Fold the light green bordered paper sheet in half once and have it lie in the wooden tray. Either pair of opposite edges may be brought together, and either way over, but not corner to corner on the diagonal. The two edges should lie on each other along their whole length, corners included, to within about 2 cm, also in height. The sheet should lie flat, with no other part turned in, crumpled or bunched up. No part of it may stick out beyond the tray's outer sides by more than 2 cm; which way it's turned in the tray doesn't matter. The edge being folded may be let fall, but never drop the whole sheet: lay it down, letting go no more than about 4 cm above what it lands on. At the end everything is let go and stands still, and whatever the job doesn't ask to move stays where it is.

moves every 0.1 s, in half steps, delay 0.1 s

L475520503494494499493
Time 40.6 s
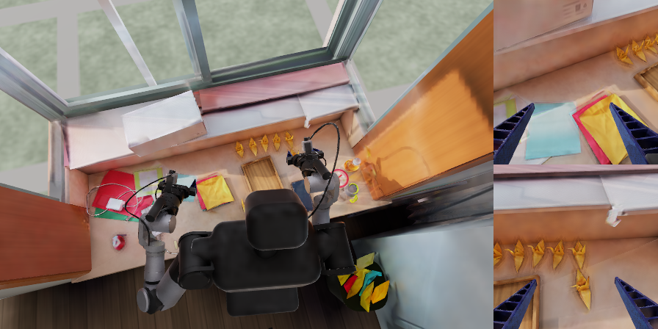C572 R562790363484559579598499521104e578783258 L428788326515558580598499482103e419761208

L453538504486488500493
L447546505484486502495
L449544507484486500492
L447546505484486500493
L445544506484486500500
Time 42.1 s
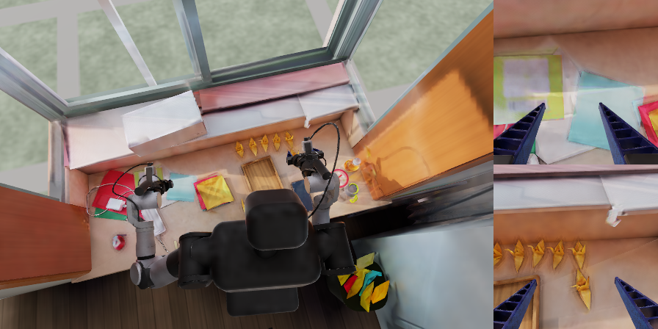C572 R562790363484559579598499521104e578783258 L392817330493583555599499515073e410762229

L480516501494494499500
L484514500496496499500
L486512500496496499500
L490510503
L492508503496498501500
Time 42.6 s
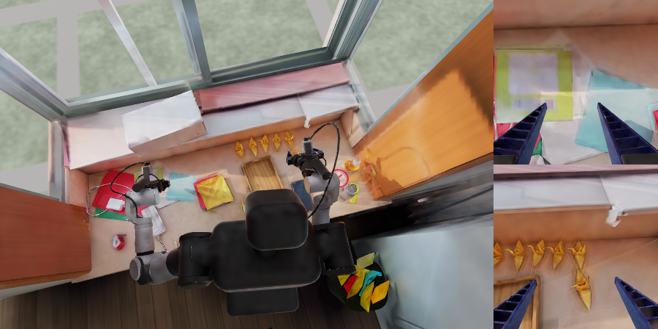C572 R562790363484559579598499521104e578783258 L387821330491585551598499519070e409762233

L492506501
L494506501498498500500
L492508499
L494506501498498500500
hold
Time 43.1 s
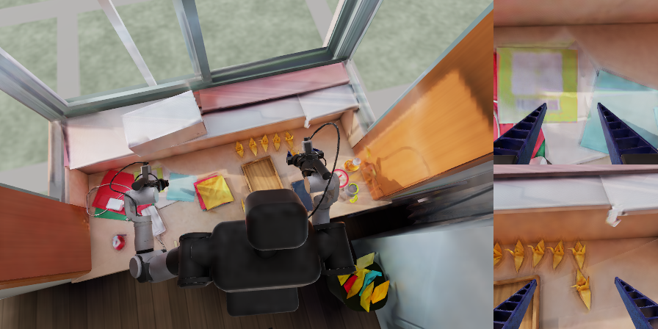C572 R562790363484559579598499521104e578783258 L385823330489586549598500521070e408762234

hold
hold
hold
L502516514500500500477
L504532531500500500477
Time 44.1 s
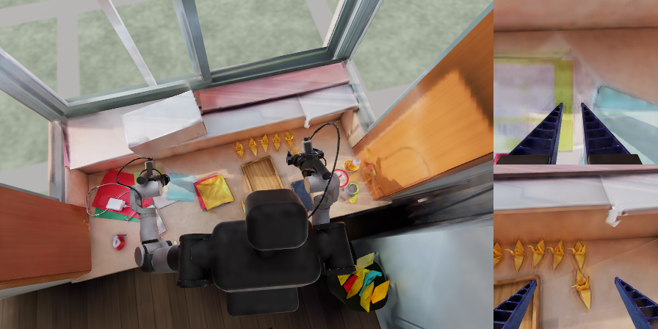C572 R562790363484559579598499521104e578783258 L386833338489586549598500521026e411765243

L501520504
L502512502500500500474
L502504502500500500474
L502500502500500500487
L502500500500500500492
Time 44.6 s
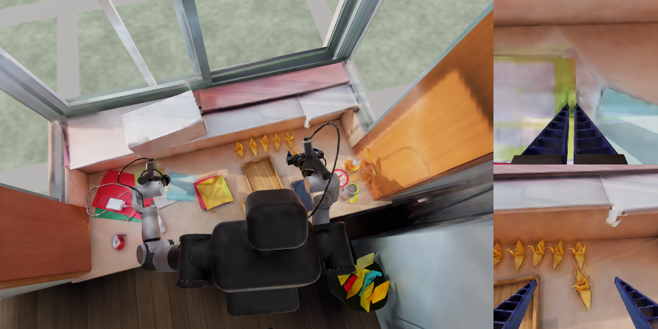C572 R562790363484559579598499521104e578783258 L385836339489587549598500521008e412766245

L502502500500500500492
L504502501500500500492
hold
hold
L500484498
L500468498
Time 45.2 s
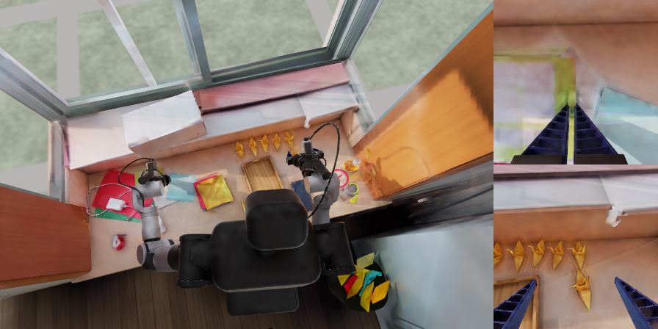C572 R562790363484559579598499521104e578783258 L386836339489587549598500521008e411766244

L495440495
L495422491
L495418489
L500422488
L501456492
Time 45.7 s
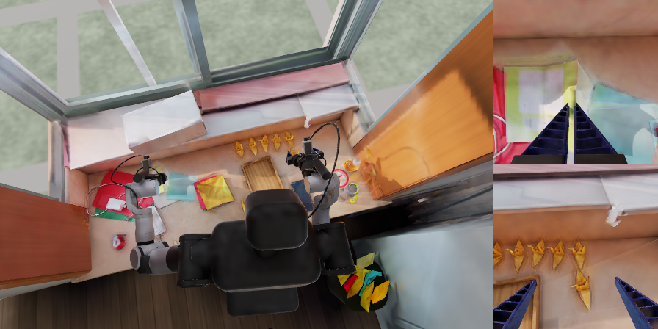C572 R562790363484559579598499521104e578783258 L386820336489587549598500521008e408762242

L498484500
hold
hold
hold
L520458499500500498492
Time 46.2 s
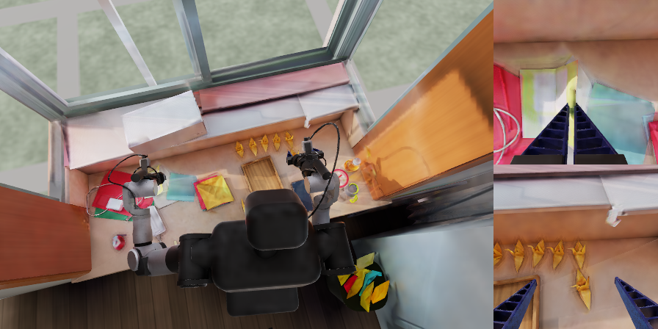C572 R562790363484559579598499521104e578783258 L386816336489587549598500521008e406760241

L539416497501498496492
L554398502505500497492
L564406501505500495492
L577420501505498495492
L585426502505498495492
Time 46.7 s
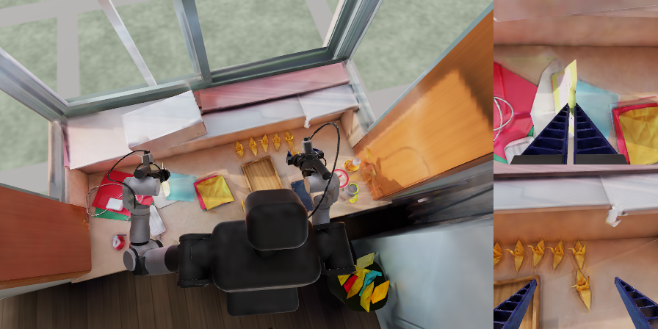C572 R562790363484559579598499521104e578783258 L399797335492587549597495524008e403757242

L583450499503500494492e486478516
L573468500503500494492e481472509
L569480498503500494492
L571488498503500494492
L575494498503498494492e492484515
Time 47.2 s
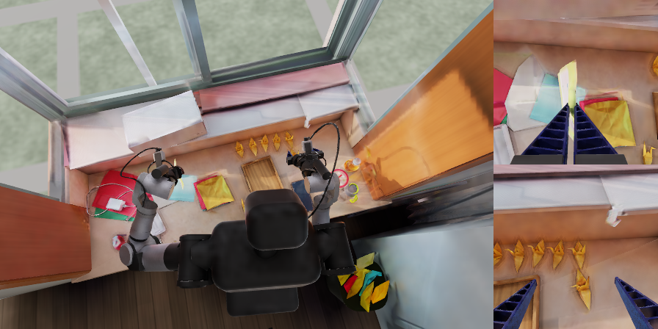C572 R562790363484559579598499521104e578783258 L418787334496586551596488526008e401754246

L575496498503498494492e486476516
L547498496
L547498498503502496492
L561496498503498494492e494486525
L575498496501498494492e493480535
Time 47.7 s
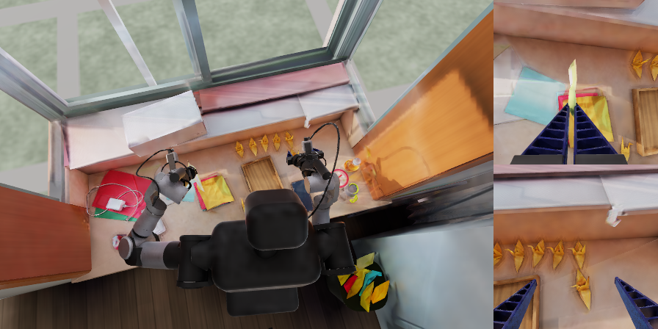C572 R562790363484559579598499521104e578783258 L434786333500585553594483529008e401752251

L547498498
L547498498503502496492
L561496498503498494492e503490535
L577498497503500494492e506486547
L547496498
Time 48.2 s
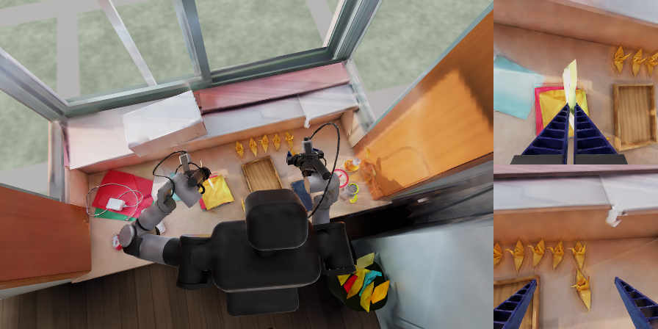C572 R562790363484559579598499521104e578783258 L450786333503584554593478531008e401749259

L549498497501500496492
L563498499503496492492e518496547
L577496497503500492492e521492555
L545498496
L549496499503500496492
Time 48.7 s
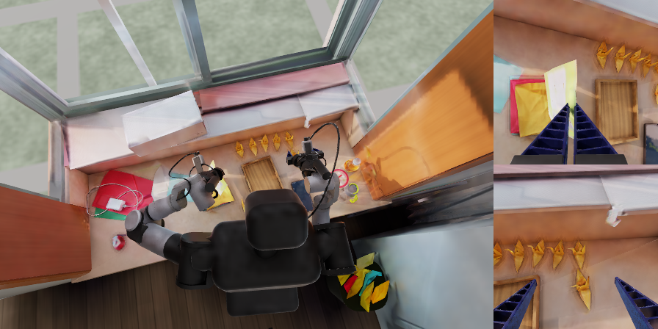C572 R562790363484559579598499521104e578783258 L464786332506583555591473532008e405748270

L563498499503498494492e531496553
L577498497503500492492e536492560
L547496498
L549502499501500496492
L562508503e540498546
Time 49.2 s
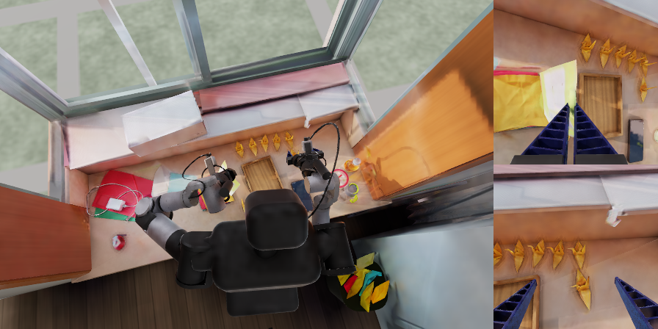C572 R562790363484559579598499521104e578783258 L478785331508582556589468533008e413749281

L567510499501500496492e542490548
L562518507
L561532511
L549530509e536494529
L549528511e534484533
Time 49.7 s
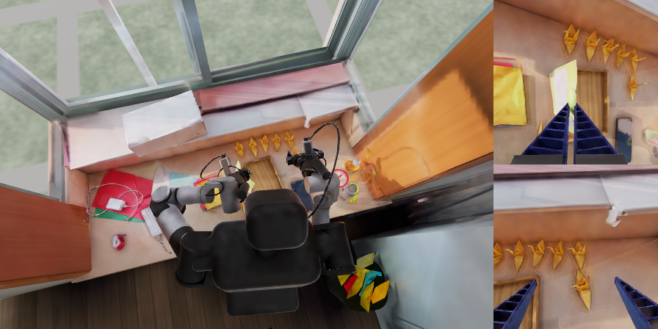C572 R562790363484559579598499521104e578783258 L494790332510582557588466534008e425751291

L554530518
L549528513
L548526515
L556528520e547492525
L548526517e539484526
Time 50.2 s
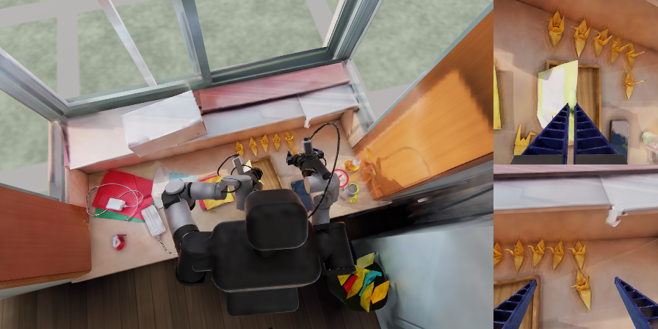C572 R562790363484559579598499521104e578783258 L508797336510582557588466533008e436751296

L546528521
L554532522
L546528519
L544532518
L546534521
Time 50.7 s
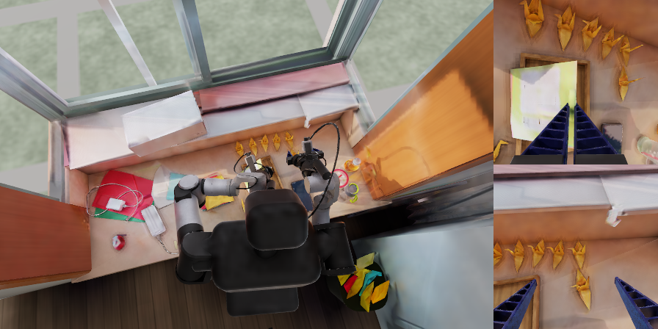C572 R562790363484559579598499521104e578783258 L520805341510582557588466534008e447751300

L540532516e539498508
L521518511e521490509
L517516508
L519520509
L519520509
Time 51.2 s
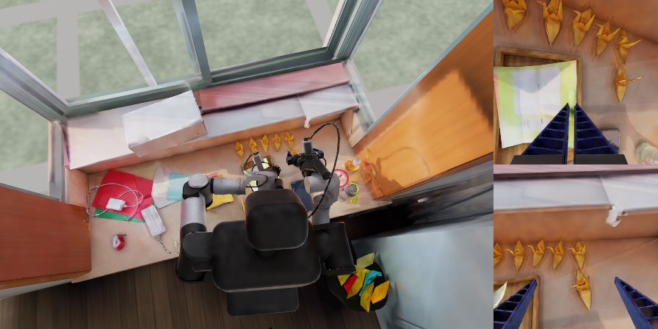C572 R562790363484559579598499521104e578783258 L528811344510582557588466534008e455751301

L515516508
L513512506
L509508505
L507506505
L510506503e507488507
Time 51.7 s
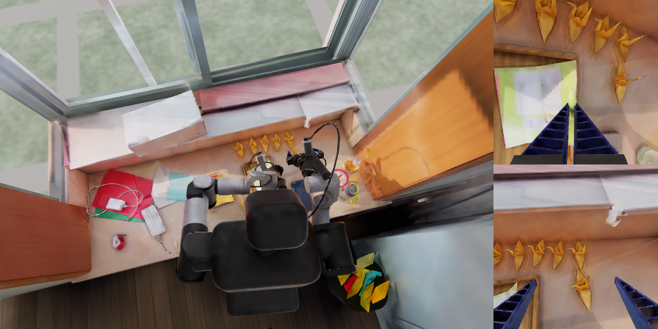C572 R562790363484559579598499521104e578783258 L531814345510582557588466534008e459752301

L510506503e509488507
L507506505
L506506503
L504504501
hold
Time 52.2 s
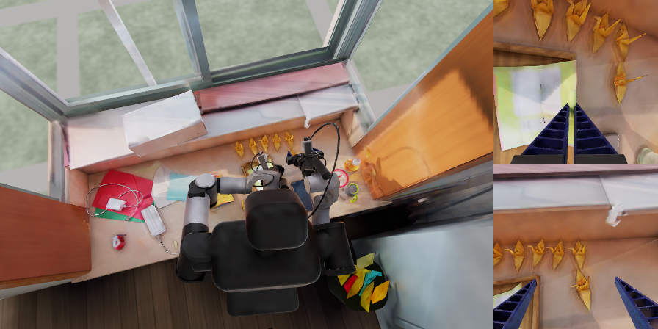C572 R562790363484559579598499521104e578783258 L533816346510582557588466534008e460751301

hold
hold
L479494493
L456488484
L442496480
L445504476
